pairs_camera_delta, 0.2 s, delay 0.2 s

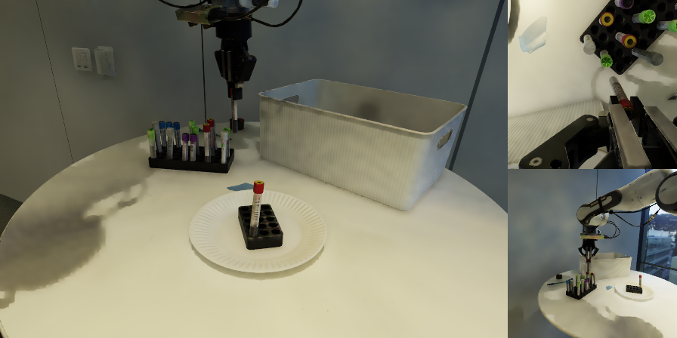R -42 -169 762, -1 90 43, -56 -36 75, 15. Camera 346, 3 -90 -44

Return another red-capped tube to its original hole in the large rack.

position x=-13 y=+15 z=+18 rotation rx=-0.1 ry=+0.7 rz=+1.9 grip=-15
